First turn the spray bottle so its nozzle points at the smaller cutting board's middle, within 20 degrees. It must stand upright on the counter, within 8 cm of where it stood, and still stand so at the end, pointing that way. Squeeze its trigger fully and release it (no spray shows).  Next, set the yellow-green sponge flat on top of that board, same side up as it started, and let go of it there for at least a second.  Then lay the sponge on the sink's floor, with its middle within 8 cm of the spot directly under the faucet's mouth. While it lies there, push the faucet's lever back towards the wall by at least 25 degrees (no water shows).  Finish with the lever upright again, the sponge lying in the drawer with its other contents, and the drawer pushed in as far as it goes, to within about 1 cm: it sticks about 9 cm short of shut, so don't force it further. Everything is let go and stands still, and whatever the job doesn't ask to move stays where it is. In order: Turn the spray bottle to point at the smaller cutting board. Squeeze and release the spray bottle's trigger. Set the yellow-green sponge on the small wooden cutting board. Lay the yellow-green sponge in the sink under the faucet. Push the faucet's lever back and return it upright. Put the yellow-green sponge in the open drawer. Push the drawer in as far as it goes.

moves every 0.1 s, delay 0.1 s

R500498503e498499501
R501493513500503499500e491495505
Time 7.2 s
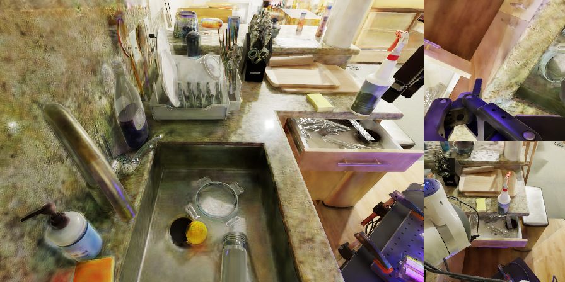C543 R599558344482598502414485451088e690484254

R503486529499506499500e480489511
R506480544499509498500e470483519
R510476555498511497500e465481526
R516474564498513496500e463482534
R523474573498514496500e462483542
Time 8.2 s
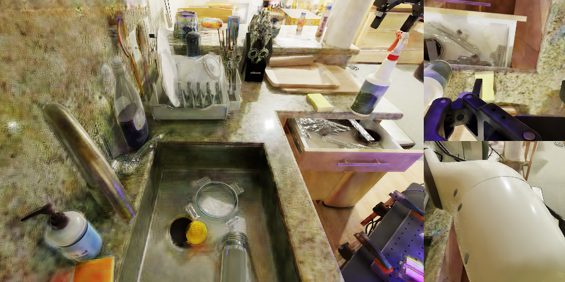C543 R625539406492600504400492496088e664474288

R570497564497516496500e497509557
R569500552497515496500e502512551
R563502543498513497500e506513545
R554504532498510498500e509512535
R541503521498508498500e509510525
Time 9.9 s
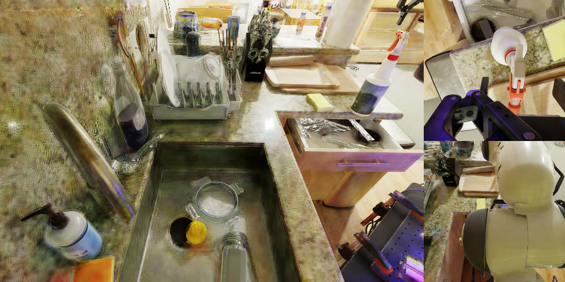C543 R669545439500600499405501532075e665481320

R496524496501503500483
R496524496501502500492
R498515498500501500460
R500505500500501500460
R500497500500500500460
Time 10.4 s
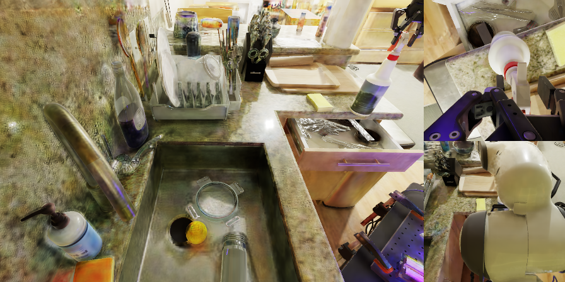C543 R668557437500600499407501536040e665480317

R500499499500500500465
R500501500500500500474
R500501500500500500484
R500501500501500500486
R500501500501500500486
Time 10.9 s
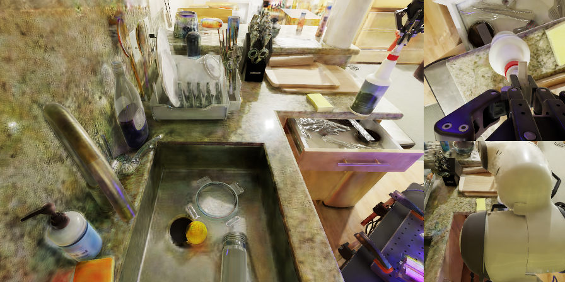C543 R668556437500600499407501536013e665480317

R500501500500500500486
hold
hold
hold
hold
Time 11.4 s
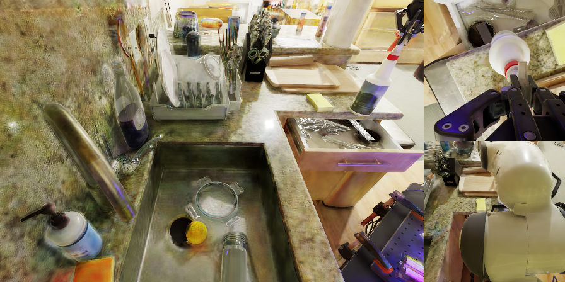C543 R668556437501600500407501536013e665480317

R500497500
R500492500
R500493506500492500490
R500493512501483500490
R501495517501482500490
R501495516500485500490
R502493511500489500490
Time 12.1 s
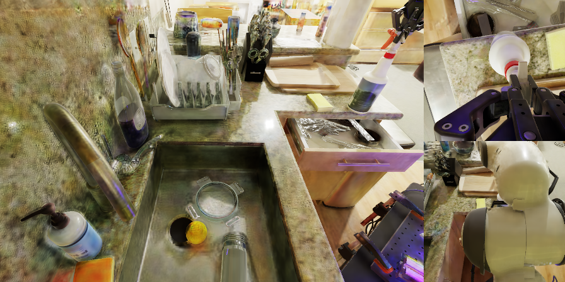C543 R668556441500600500401501515013e665481321

R501493508500489500490
R501493507501489500490
R501494508500490500490
R502495507500492500490
R502494504500482500490
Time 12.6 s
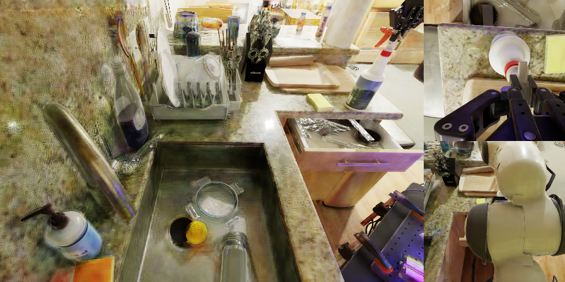C543 R668556446500600499400500495013e665484326

R501494500501471500490
R501493499501468501490
R502494499501468500490
R502497500501482500490
R501500500501496500490
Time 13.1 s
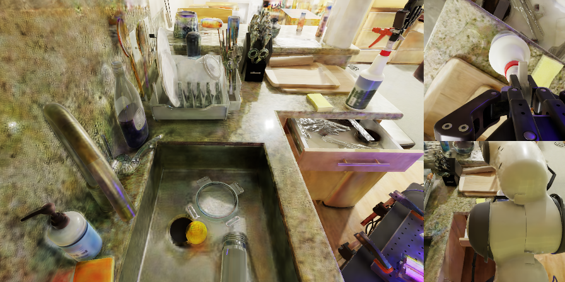C543 R668556446500600499415500448013e666484327

R501500500
hold
hold
hold
hold
R500500500500500500518
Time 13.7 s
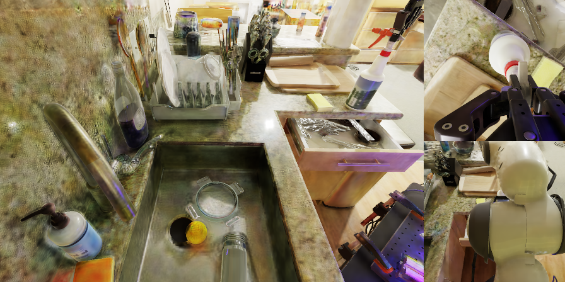C543 R668556446500600500416500446013e666484326

R500500500500500500518
R500500500500500500518
R501499500500500500510
hold
hold
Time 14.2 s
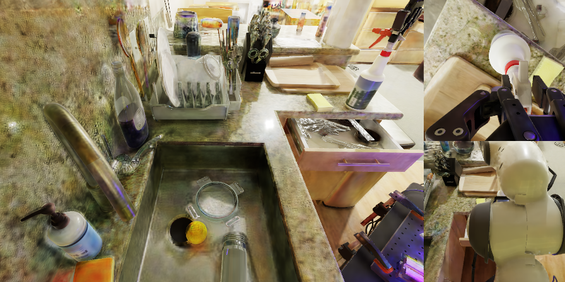C543 R668557446500600500416500446031e666484326

hold
hold
hold
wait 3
R498480500503503499540
R496461499505507499540
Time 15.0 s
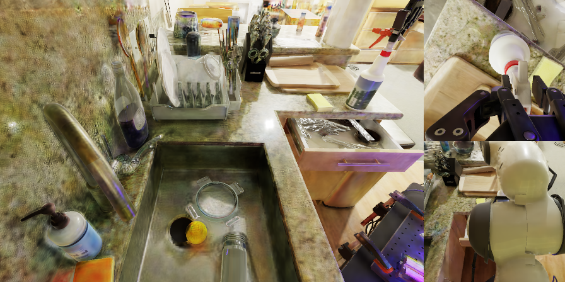C543 R668556446500600500416500446031e666484326

R493465496508512498540
R492487495510515497540
R492506499512515497536
R492505498512515497527
R494500496511515497518
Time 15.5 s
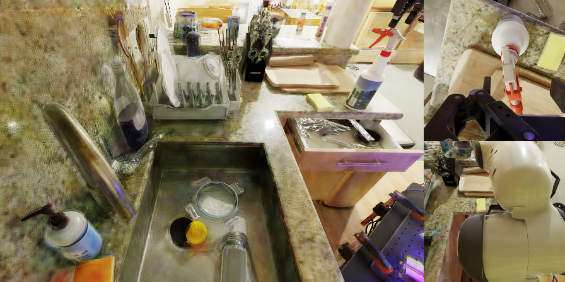C543 R664545446506598516405511469075e664479315

R493501497511515497509
R492503498511515497500
R493502497512515497500
R492501497512515497500
R492501496512515497500
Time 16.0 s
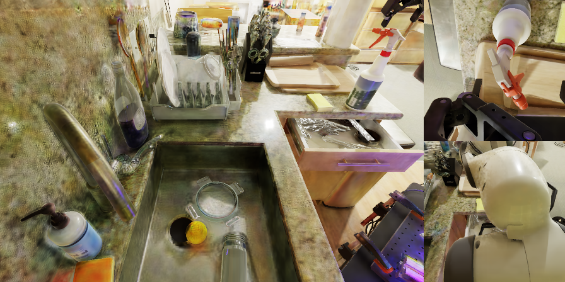C543 R660545445518593533402519500088e662476305

R493501498511516497500
R494502498511516498500
R496503499512515497500
R496504499512515497500
R497506500512515497500
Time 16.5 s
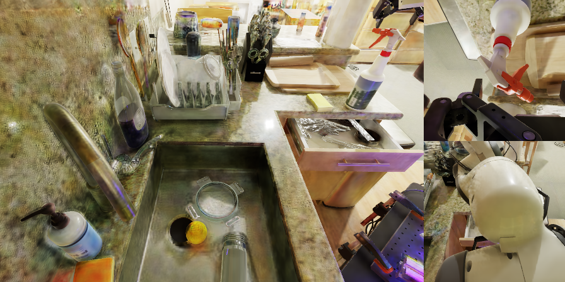C543 R657546444533584543407520532088e661475300

R498506501511515497500
R500508503511515497500
R499509504511515497500
R500510505512515497500
R502510505512515497500
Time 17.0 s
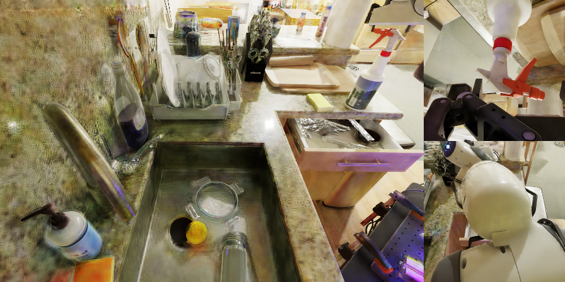C543 R657550444550572548421514560088e659475302

R503511505511514498500
R503510505509513498500
R501507505507509498500
R500506504505507498500
R502506503505506499500
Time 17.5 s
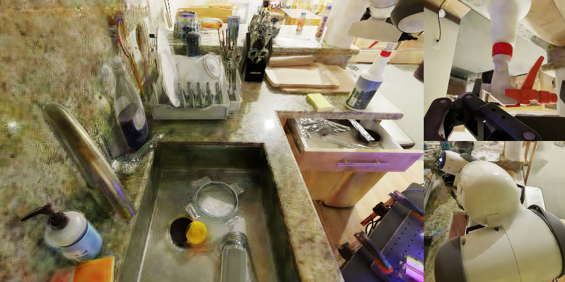C543 R658555446563562546437506578088e658477310

R502506503505506499500
R501507504505506499500
R501506503504506499500
R500504503502503499500
hold
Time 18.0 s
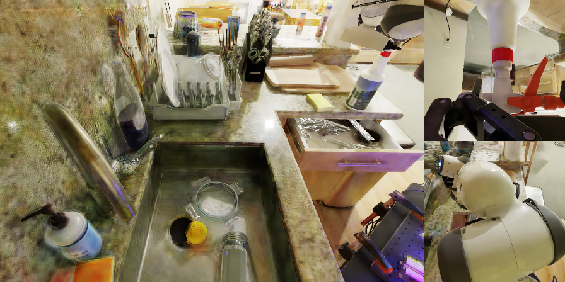C543 R660558448569558544446501584088e657479314

hold
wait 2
R505505504
R511509507
R514513511
R512512511
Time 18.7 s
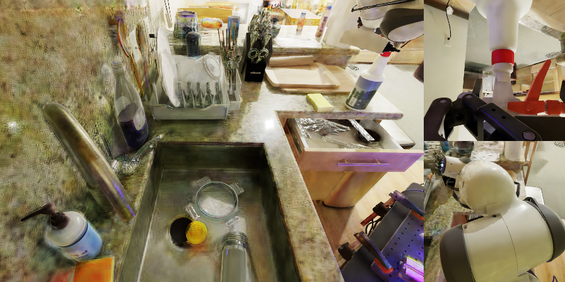C543 R663560449569557543446501584088e657479316

R506506507
R505505506
R506505506
R507507507
R505506506
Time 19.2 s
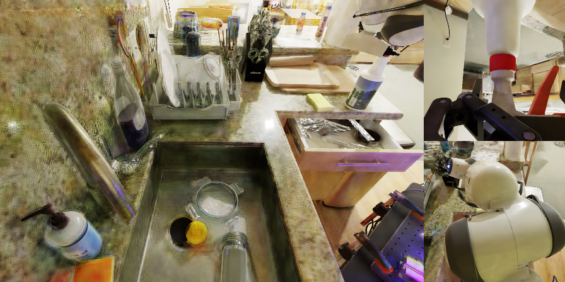C543 R666563452569557543446501584088e658481319

R502503502501500501481
R501501500501500501481
R502500497500500500471
R502498494500500500481
R502499495500500500490
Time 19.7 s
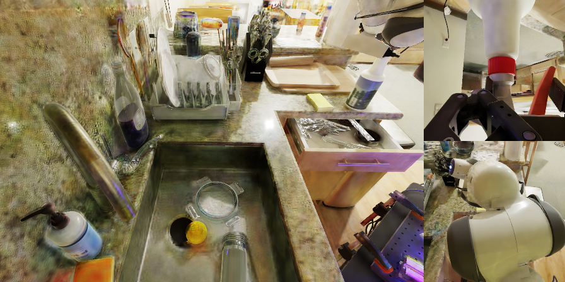C543 R668564453569557544446500584062e659481320

R501499496500500500477
R502498496500500500478
R502499497500500500481
R501500498500499500487
R501499500500500500487
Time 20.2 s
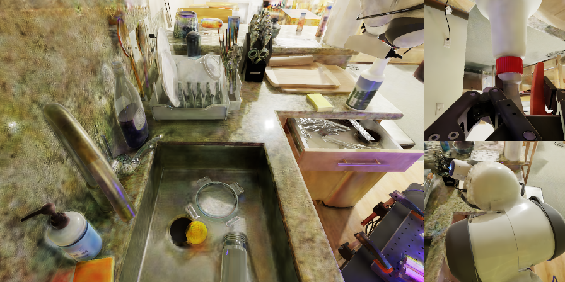C543 R668564451569557544447500585047e659480318

R501499500500500500487
hold
hold
R499500504499500500514
R496501508499500500510
R496501508500500500540
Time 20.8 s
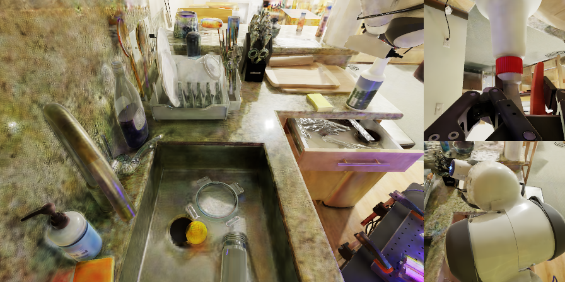C543 R668564452569557544446500584051e659480318

R496501505500500500533
R490495496500500500528
R483488490500500500518
R478484485499500500509
R480485484
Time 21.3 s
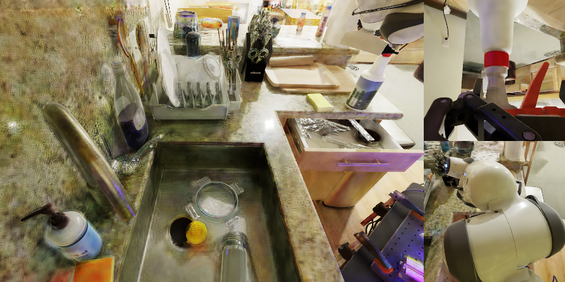C543 R664561452569557544446500584088e658480318

R480492487498498501500
R478495487497496502500
R476503489495491503500
R477510491494488503500
R482521496493486504500
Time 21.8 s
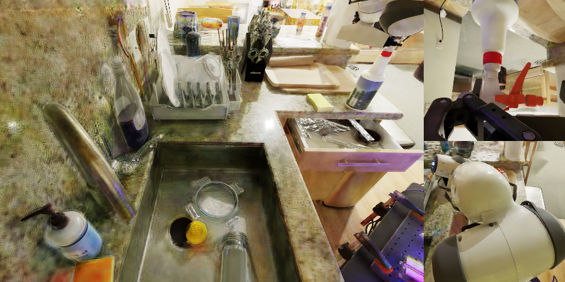C543 R651557445563561547438503579088e656478311

R485525499492486504500
R488526502492485505500
R489526502492485505500
R489527501492486505500
R489527502492486504500
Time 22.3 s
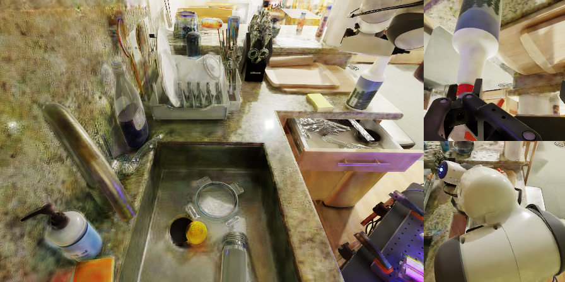C543 R644569445545572552419508558088e658477310

R487528503492486504500
R488528503492486505500
R489527502491485504500
R488526502491485504500
R488527502492486505500
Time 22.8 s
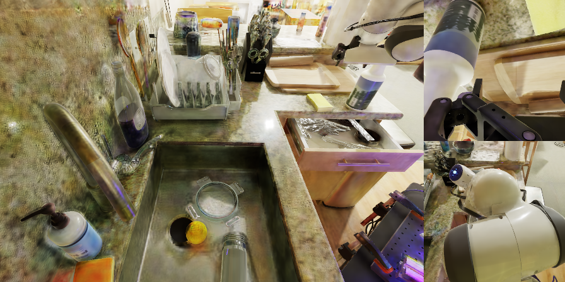C543 R638583446526582550406510533088e659479315

R487527503492486505500
R488527502492486504500
R487526502492486504500
R488526503493487504500
R490527504493489504500
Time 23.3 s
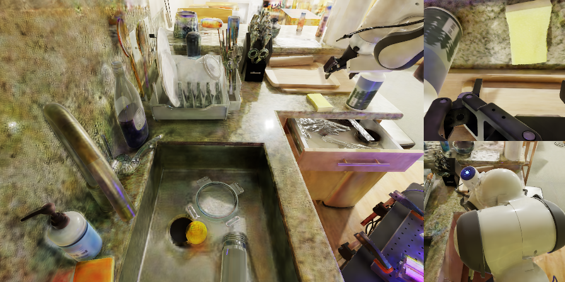C543 R633595447510590543401507509088e661482323

R491528504494491504500
R491527504495492503500
R494525503497494502500
R495521503498496502500
R496516503499497502500
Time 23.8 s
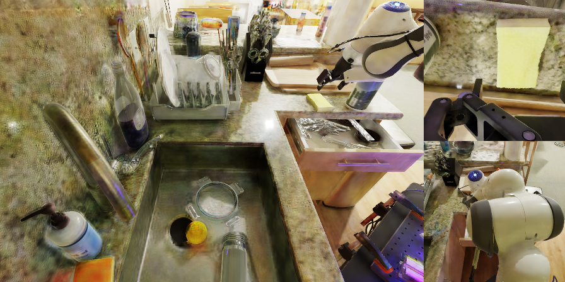C543 R629610448499594535400502491088e665489334

R498509502
R498508502
R498508501
R498511502
R499510502
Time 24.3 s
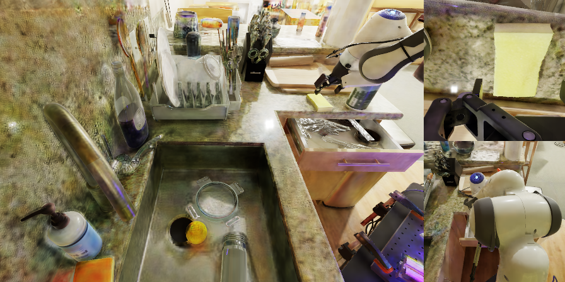C543 R628615449497594534401500489088e666491337

R499508502
R498508502500499500500
R498508502
R499506502
R499502501
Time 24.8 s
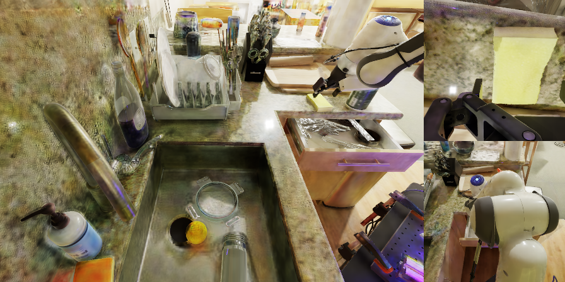C543 R628618449496594534401500488088e665493339

R499501501
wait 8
R499506501
R499511502
R499513503
R500507502
